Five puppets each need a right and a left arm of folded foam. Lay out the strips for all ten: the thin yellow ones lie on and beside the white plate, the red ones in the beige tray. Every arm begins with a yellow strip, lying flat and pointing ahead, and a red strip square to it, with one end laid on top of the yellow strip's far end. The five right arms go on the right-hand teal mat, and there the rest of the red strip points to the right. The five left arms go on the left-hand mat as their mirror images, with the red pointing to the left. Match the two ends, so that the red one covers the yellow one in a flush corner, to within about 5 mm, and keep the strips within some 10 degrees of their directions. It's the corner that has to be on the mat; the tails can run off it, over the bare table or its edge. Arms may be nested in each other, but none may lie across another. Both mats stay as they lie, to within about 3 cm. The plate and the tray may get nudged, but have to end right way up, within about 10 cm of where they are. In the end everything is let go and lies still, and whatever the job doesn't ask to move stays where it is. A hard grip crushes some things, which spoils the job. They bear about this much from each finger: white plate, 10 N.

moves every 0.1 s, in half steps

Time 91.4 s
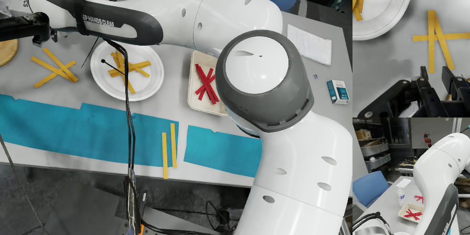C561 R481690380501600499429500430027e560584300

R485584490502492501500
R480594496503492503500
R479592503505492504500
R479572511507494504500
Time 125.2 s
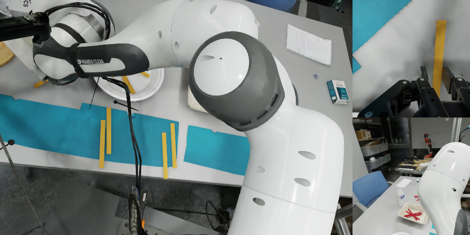C561 R481714366501600498426502567027e556585300

R488522508506502502500
R492516506
R496508505
hold
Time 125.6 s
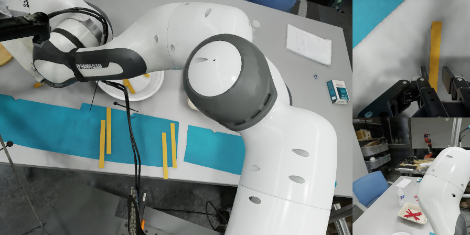C561 R480716367500600500427500568027e555587301

hold
hold
hold
hold
R501500498500500500473
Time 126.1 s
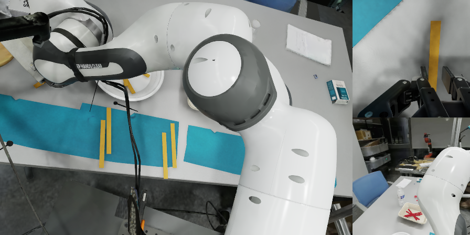C561 R480716367500600500427500568026e555587301

R501502498500500500473
R500502497500500500476
R500502497500500500486
R500502497500500500489
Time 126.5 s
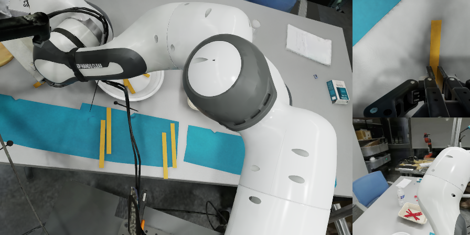C561 R480716368500600500427500568012e555587301

R500502497500500500489
R500502497500500500489
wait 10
R500482497
R500462497
R507430482498492499490
R515398471498486499490
R532396448498476499490
R552408428497468497490
